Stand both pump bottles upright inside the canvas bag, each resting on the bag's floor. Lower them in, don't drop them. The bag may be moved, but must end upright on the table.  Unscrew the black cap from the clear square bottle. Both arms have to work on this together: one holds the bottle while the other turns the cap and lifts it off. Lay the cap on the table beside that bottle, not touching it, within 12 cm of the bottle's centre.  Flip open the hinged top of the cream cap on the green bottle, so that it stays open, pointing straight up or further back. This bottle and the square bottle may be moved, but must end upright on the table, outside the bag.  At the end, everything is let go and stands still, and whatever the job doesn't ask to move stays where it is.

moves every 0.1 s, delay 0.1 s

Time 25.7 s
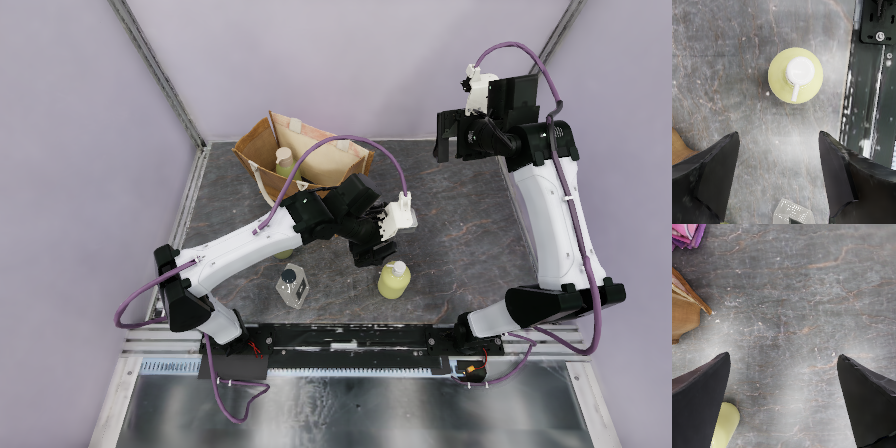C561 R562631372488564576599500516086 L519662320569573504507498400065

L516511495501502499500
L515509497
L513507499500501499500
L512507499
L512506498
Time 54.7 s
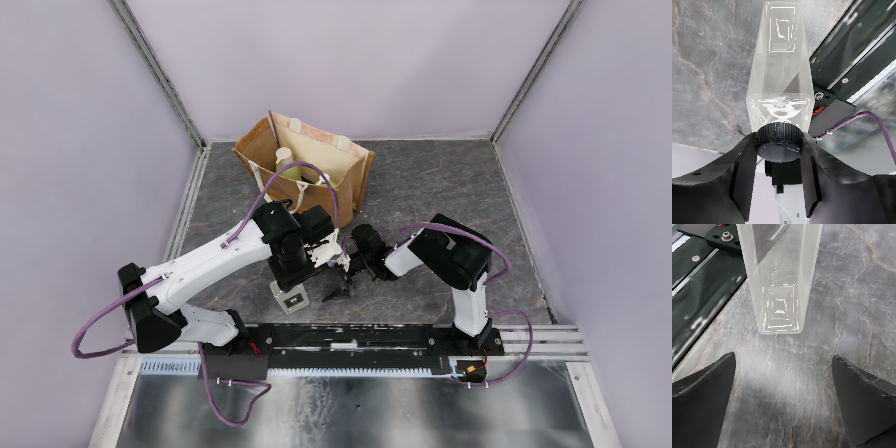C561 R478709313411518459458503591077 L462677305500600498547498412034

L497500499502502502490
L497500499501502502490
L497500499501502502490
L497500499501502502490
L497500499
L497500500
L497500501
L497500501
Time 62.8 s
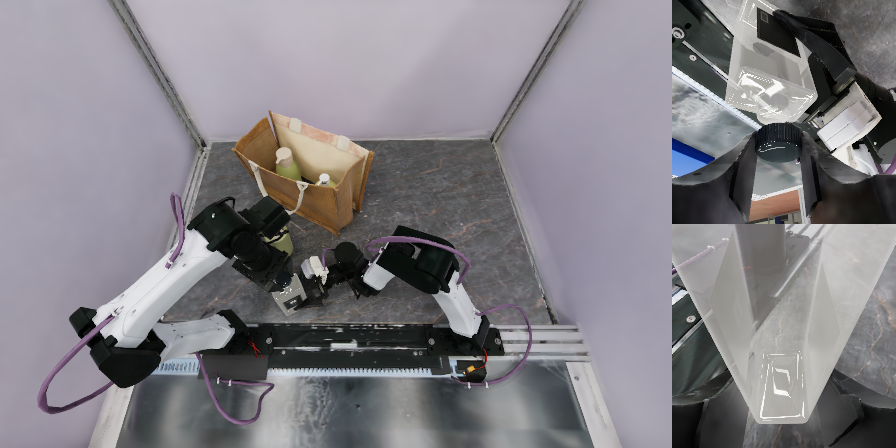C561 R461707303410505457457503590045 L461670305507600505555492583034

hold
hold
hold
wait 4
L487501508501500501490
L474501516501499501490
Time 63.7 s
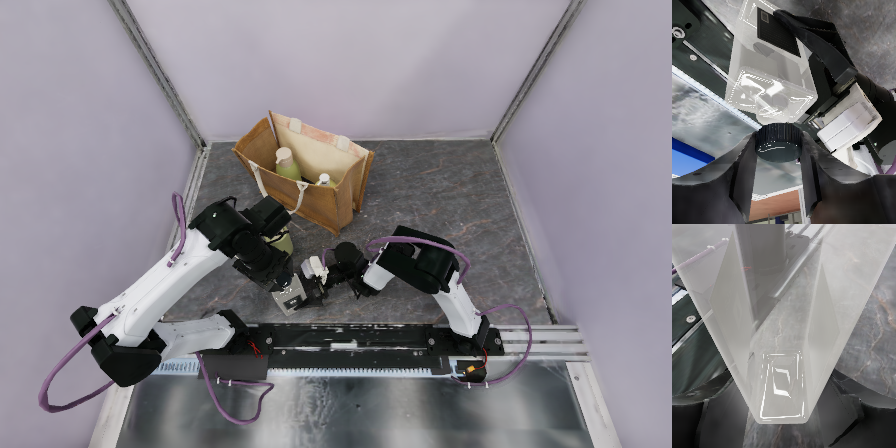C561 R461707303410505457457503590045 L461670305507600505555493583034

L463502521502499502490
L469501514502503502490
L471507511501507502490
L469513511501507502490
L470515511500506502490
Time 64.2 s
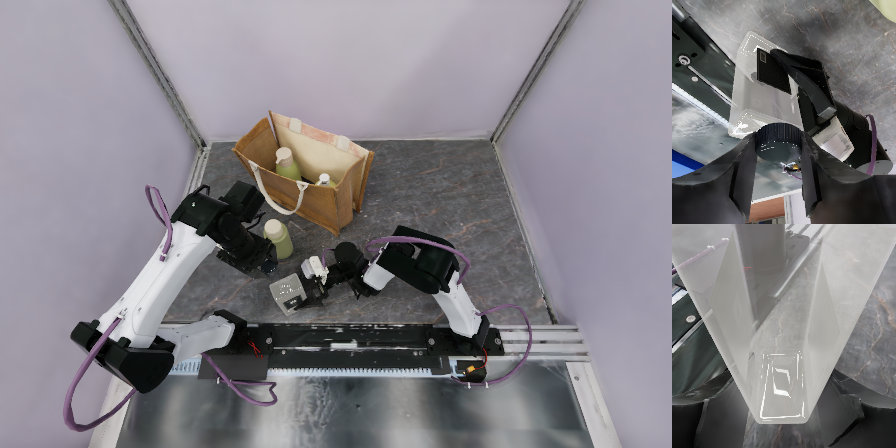C561 R461707303410505457457502590045 L450670314505600506549492587034

L480529506499506502490
L492538501498507502490
L498547499498506502490
L500548500499504502490
L502548503500503502490
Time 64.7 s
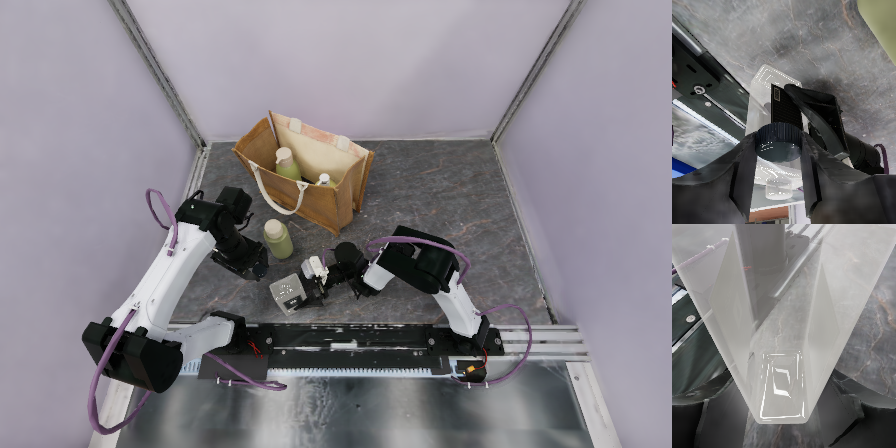C561 R461707304410506457457502590045 L443682315502600500549498587034

L503549503500502502490
L502537504
L502539504
L502541504502502502490
L501541502
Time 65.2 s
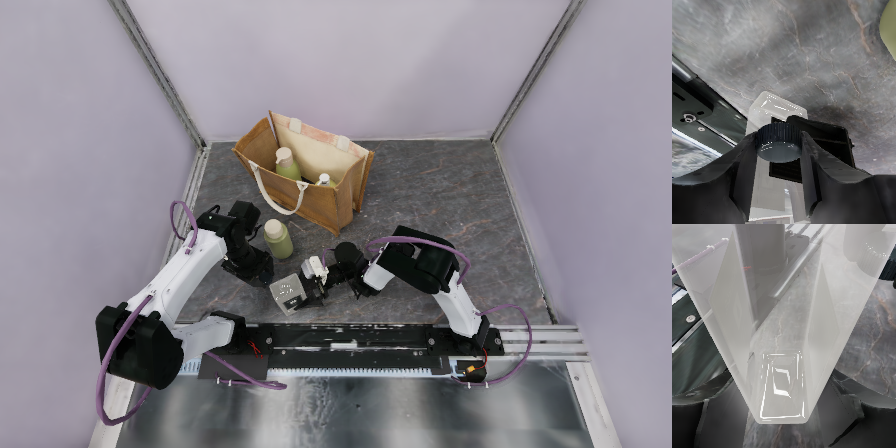C561 R461707304410506457457502590045 L443696315502600498550501587034

L501544502
L501545504503501501490
L500541503503501501490
L500535503503501501490
L501526505504501501490
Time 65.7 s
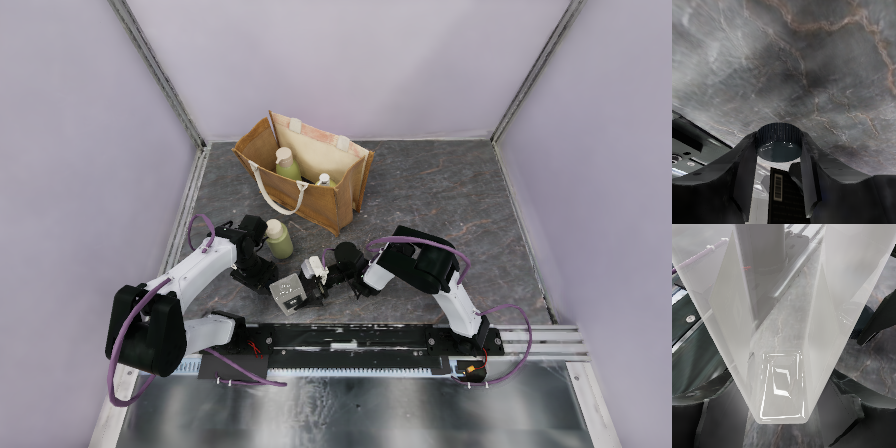C561 R461707304410506457457502590045 L444711314501600496550503587034

L500523504504501501490
L499518501502501502490
L499512499
L498508498
L498506496
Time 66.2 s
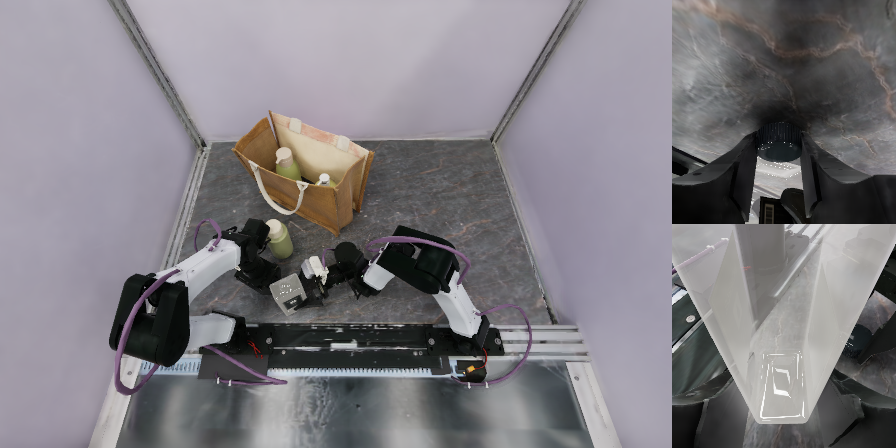C561 R461707304410506457457502590045 L444717316502600499550500587034

R500500500500500500527 L497506495500501502517
R500500500500500500527 L497506494500501502517
R500500500500500500526 L498505494500501502516
L499503496
hold
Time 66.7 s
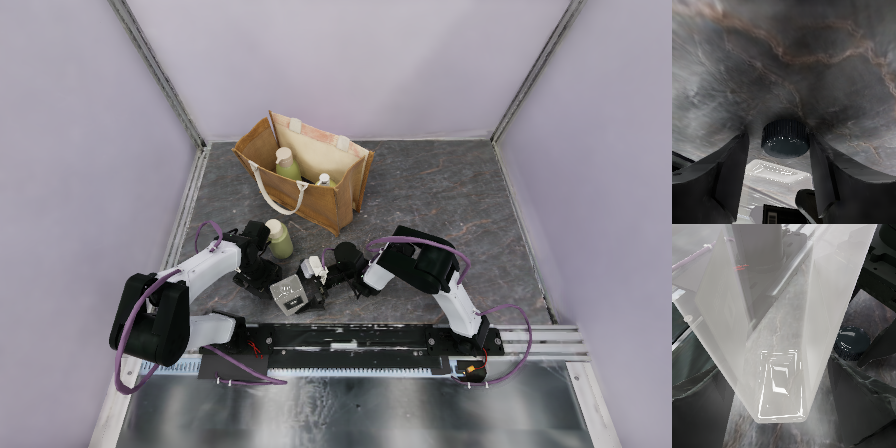C561 R461707304409506458458503591071 L444718315501600499550501587050

R500498499
hold
R512499505501499498500 L499486499
R523499510502499496500 L499471499
R530499512503499494500 L500461500
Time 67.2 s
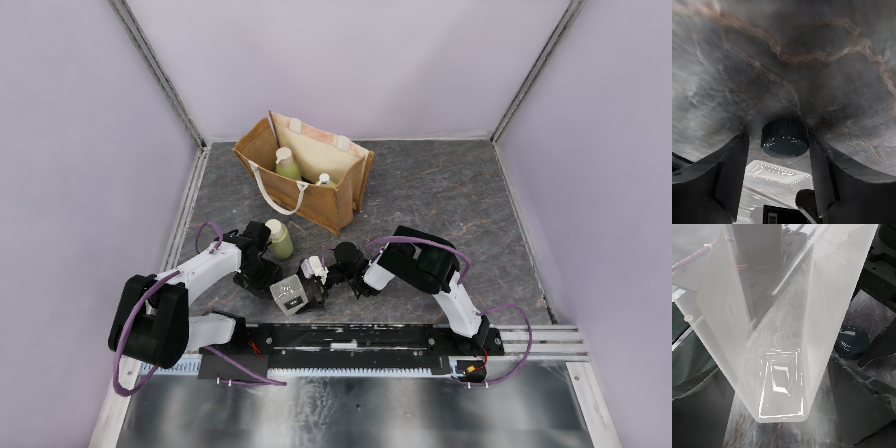C561 R462707304409507458458503591071 L444718315500600500550500586050

R533500516504499494500 L501450502
R533503515503499493500 L500448500
R531508510502498492500 L499452495497501501500
R521506511500503493500 L498452494496503501500
R511502512499507495500 L499450494496504501500
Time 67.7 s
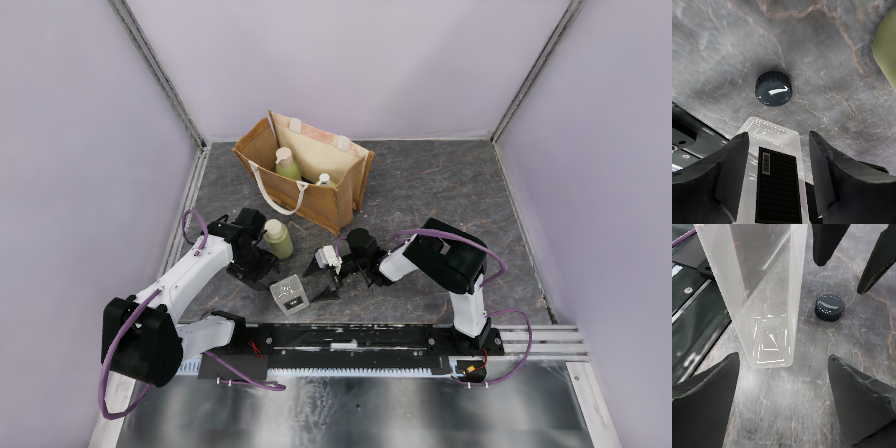C561 R472705312408515463463501593071 L444702317501600503551497586050

R504501512499509497500 L499453496497505500500
R498498518499515497505 L499452498498509500500
R494495523498519498505 L499452498498513500500
R492493524498519499500 L499456499498514500500
R490490525498521500500 L500455501498517500500
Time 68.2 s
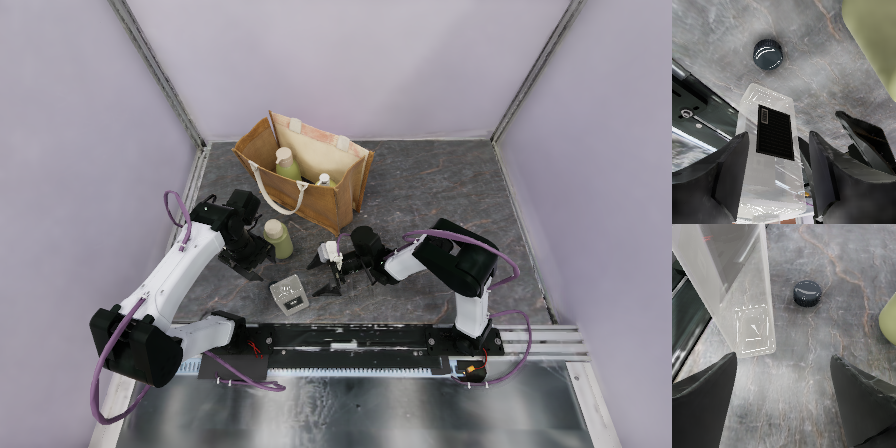C561 R473704317405518475475501597075 L445685319501600505555495583050

R489488527499522500500 L500456500498519500500
R488487524499520501500 L500458500498518500500
R486483525500522502505 L500471498498514499500
R483482529500525502505 L499484493497509500500
R482479532500527503506 L499493492496506500500
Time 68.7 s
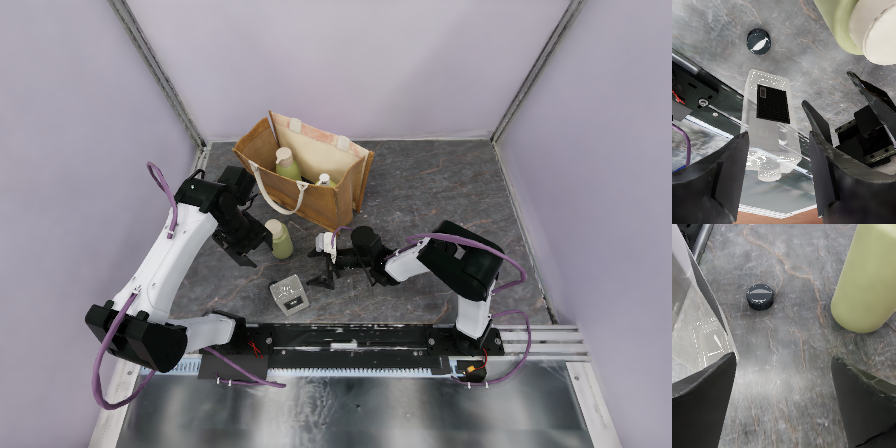C561 R471702326402521499499502600078 L445672322502600507568493573050

R481476532501525503500 L500494495497504499500
R483477531500523504500 L501494498498504499500
R488482524500517503500 L502494499499503499500
R490486519499514503500 L502494500
R490487515499512502500 L502496500
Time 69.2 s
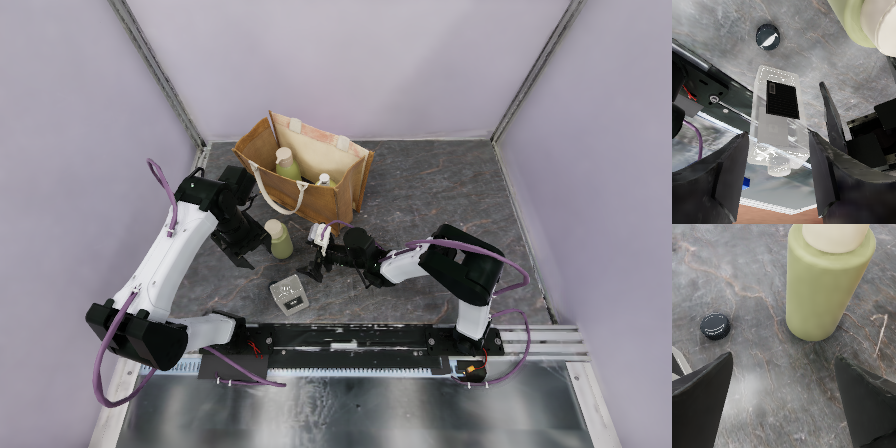C561 R467698334405521523524500597082 L444671321501600505570496571050

R489485514500511503500 L502497499
R488484513500510503500
R489484512500509504500
R489485512500509504500
R489485511500508504500
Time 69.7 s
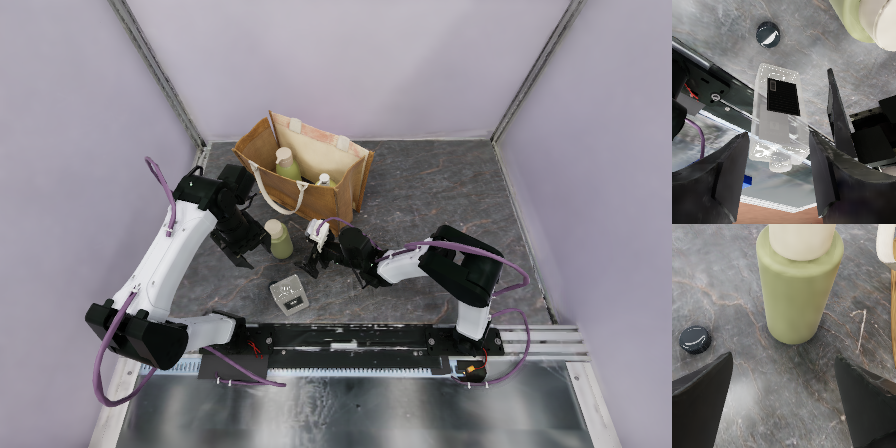C561 R466697338409522534535500594082 L444670320502600504571496570050

R489486508500506503500
R490488505500504503500
R491490503500502503500
R492490502500501504500
R491490501500501504500
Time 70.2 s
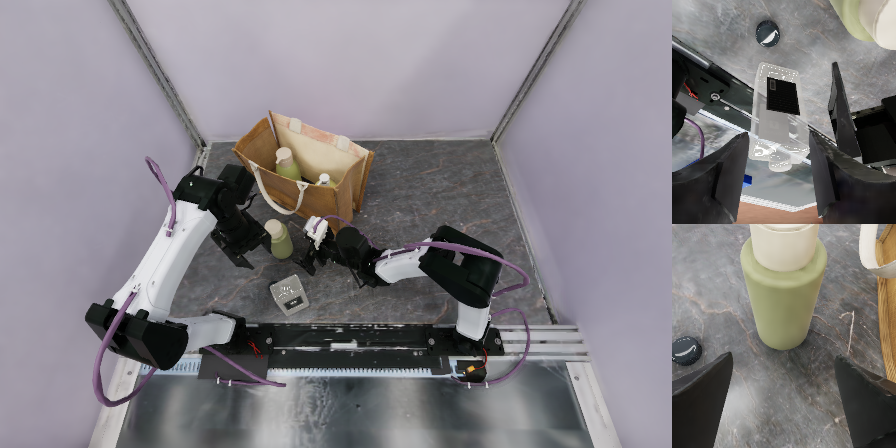C561 R466696340411522539540499592082 L444670320502600504571496570050

R491489501500501504500
R492490501500501504500
R494494501
R498498501
hold
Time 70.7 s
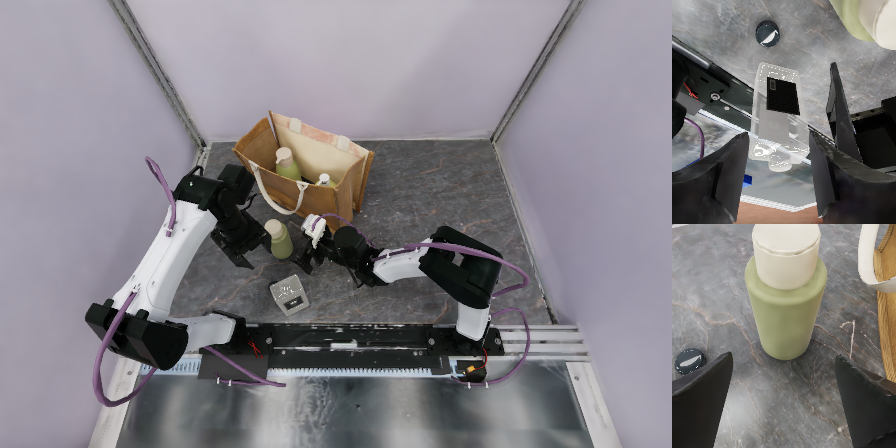C561 R464693340411520540541501591082 L444670320502600504571496570050

hold
hold
hold
R500502500
R500503500
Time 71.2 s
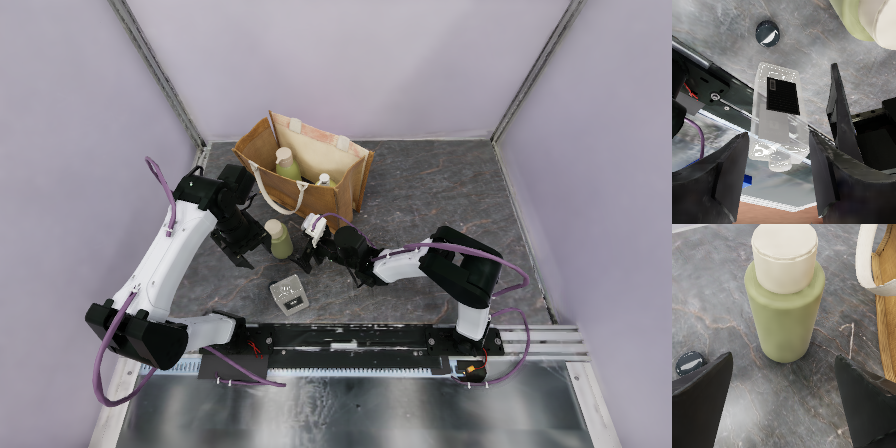C561 R463692340410519540541501591082 L444670320502600504571496570050

R500504500
R500504500
R500504500
R500502500
hold
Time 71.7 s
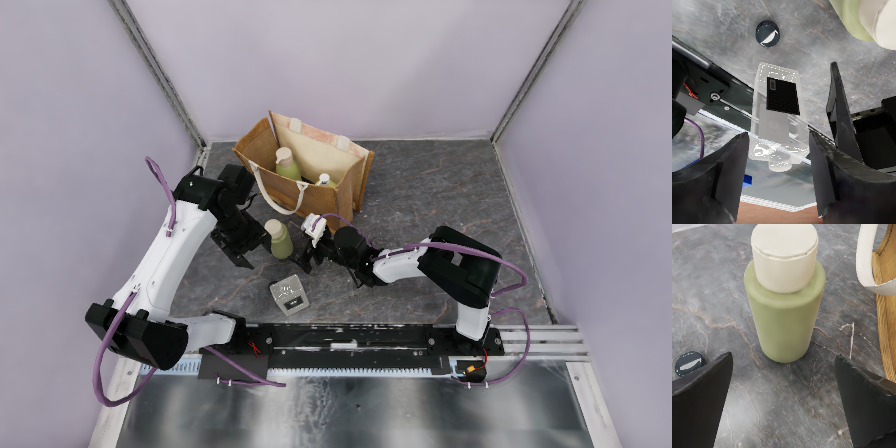C561 R463693340410519540541501591082 L444670320502600504571496570050

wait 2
R487501506502500503500 L500500500500524501500
R474502512504500507500 L500500500501548502500
R465503516505500510500 L500501500501569503500
R464503515506500512500 L498501499502580504500
R469497512506500513500 L496501500502585503500
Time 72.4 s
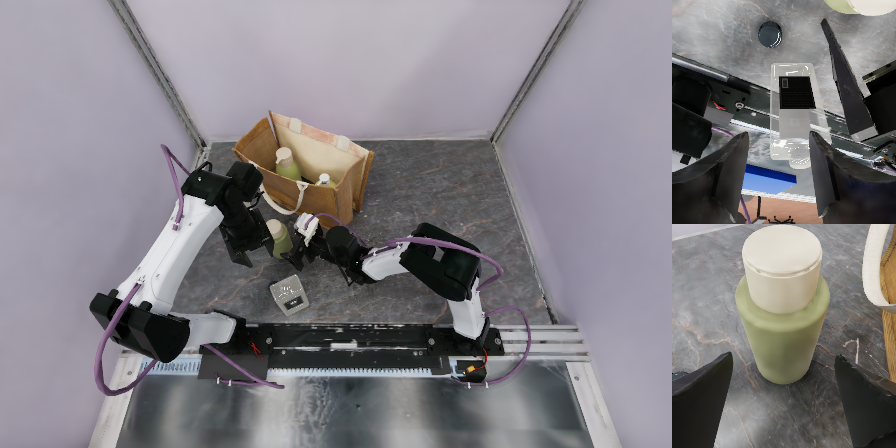C561 R456696344410514541541501591082 L445670320502600503592497538050

R471491512507500515500 L495500502503588503500
R478489509506500513500 L496497510508571500500
R483489507505500511500 L498495518513554495500
R491490503503500508500 L500492525516539490500
R496490501502500506500 L503490528519532486500
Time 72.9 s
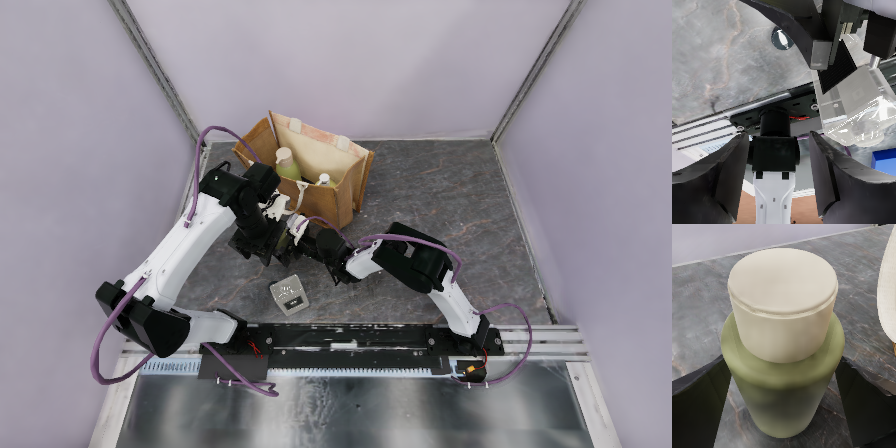C561 R446698348409501541541500591082 L445670321504600504590498456050

R499492499501500504500 L504488529520528484500
R499495499 L505489529520527484500
R500497499 L507492528519527483500
R500498499 L508495528518526483500
R500499499499500501460 L509498527517526482500
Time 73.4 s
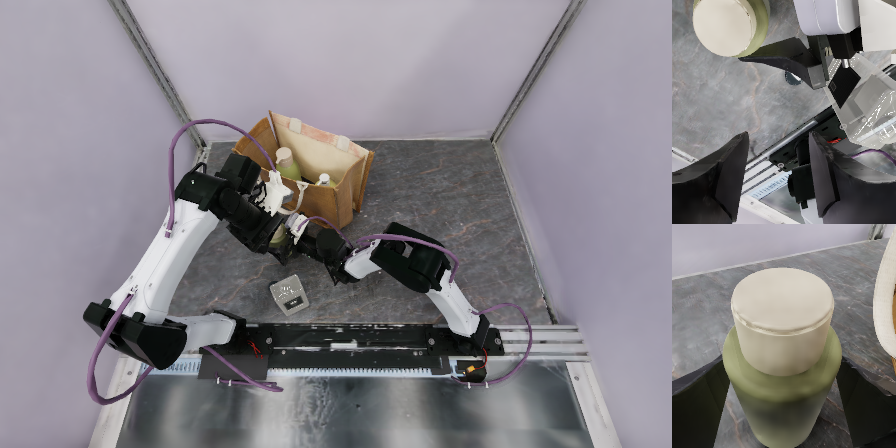C561 R445696349409497541541500591082 L445666329523596519572496431050

R500500499499500500460 L510500526516526481500
R500501499499500500460 L511502525515527479500
R500501498500500499460 L512503525515527478500
R500501498500500499460 L514505524515527477505
R500501498500500499460 L515508525514527476505
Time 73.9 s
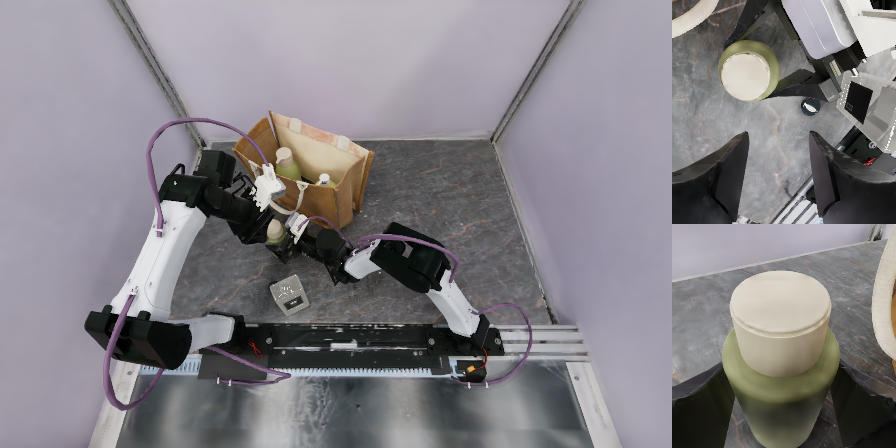C561 R445696349409496541541500591069 L446666337547586523553494415050

R500507498499499498490 L515509523512526477506
R500512499 L514507520512523479500
R500515498499499497490 L513505515511520481500
R500517499498499497490 L511502510510515484500
R500517499498499497490 L510501508508513485500
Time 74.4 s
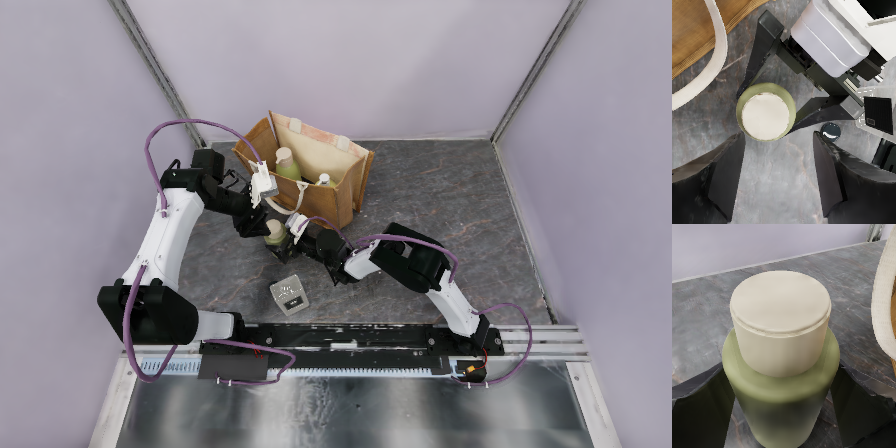C561 R445696349409496542542500591069 L448670345567572516530494405056

R500516499498499496490 L508502507507512486500
R500516499498499496490 L508503507506511486500
R500517499498499496490 L507503507505511486500
R500517499498499496490 L507500505505510486500
R500516499498499496490 L506497502504507488500
